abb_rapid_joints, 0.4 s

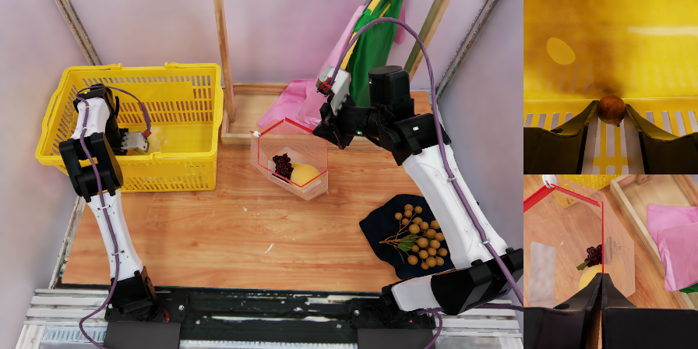R joints 21 80 91 -45 -32 -25, 324 -100 331, 46 74 -49, 87 -50 6, 1. L joints 18 144 125 -69 -11 107, 456 528 27, -3 20 -98, -100 -3 3, 27. Camera -167 0 971, 51 3 -86, 3 -100 -1
T_ROB_R: MoveAbsJ [20.7,80.4,90.6,-45.0,-31.8,-24.9], vmax, fine, tool0;
T_ROB_R: g_MoveTo 1.4;
T_ROB_L: MoveAbsJ [18.2,143.6,124.8,-68.7,-11.4,107.5], vmax, fine, tool0;
T_ROB_L: g_MoveTo 26.5;

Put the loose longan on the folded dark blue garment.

T_ROB_R: g_MoveTo 0.0;
T_ROB_L: MoveAbsJ [16.1,138.9,136.5,-83.0,-9.4,104.6], vmax, fine, tool0;
T_ROB_L: g_MoveTo 8.2;
